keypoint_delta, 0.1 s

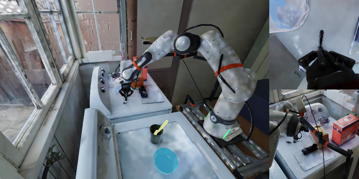R -75 651 827, -3 99 -16, 99 1 -12, 6. Camera 665, 0 55 83, 100 0 0

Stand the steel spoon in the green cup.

R507469498507499497495499499
